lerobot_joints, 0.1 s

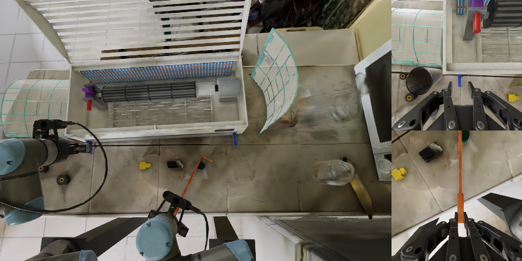R joints 109 -119 152 -121 -86 44, 155 -97 64, -4 2 -100, -43 -90 0, 16. L joints -80 -82 -140 -37 89 7, 401 234 92, 22 1 -98, 5 -100 0, 45. Camera 295 -217 852, 21 4 -98, 0 -100 -5
{"right_j1.pos": 108.5, "right_j2.pos": -119.1, "right_j3.pos": 151.8, "right_j4.pos": -120.5, "right_j5.pos": -86.4, "right_j6.pos": 44.0, "right_grip.pos": 19, "left_j1.pos": -80.2, "left_j2.pos": -81.8, "left_j3.pos": -139.9, "left_j4.pos": -37.1, "left_j5.pos": 89.4, "left_j6.pos": 6.8, "left_grip.pos": 51}

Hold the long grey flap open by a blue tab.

{"right_j1.pos": 106.2, "right_j2.pos": -116.5, "right_j3.pos": 151.9, "right_j4.pos": -124.6, "right_j5.pos": -86.9, "right_j6.pos": 59.1, "right_grip.pos": 0, "left_j1.pos": -80.0, "left_j2.pos": -77.0, "left_j3.pos": -138.2, "left_j4.pos": -43.6, "left_j5.pos": 89.4, "left_j6.pos": 7.0, "left_grip.pos": 52}
